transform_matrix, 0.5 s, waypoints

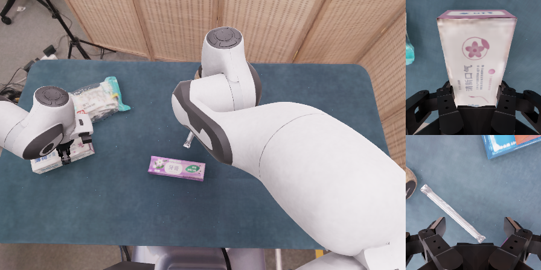R 585 -18 143, -1 0 -100, -88 -48 1, 85. L 434 489 37, -19 36 -91, -88 -48 0, 52. Camera 241 -5 842, 35 3 -94, 9 -100 0
right matrix: 0.478 -0.879 -0.005 0.585 -0.879 -0.478 -0.004 -0.018 0.001 0.006 -1.000 0.143; gripper: 0.085
left matrix: 0.438 -0.878 -0.191 0.434 -0.802 -0.478 0.358 0.489 -0.406 -0.003 -0.914 0.037; gripper: 0.052

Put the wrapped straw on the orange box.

right matrix: 0.669 -0.743 -0.003 0.603 -0.743 -0.669 -0.001 0.017 -0.001 0.003 -1.000 0.133; gripper: 0.042
left matrix: 0.441 -0.877 -0.193 0.433 -0.800 -0.481 0.358 0.489 -0.407 -0.003 -0.914 0.037; gripper: 0.085
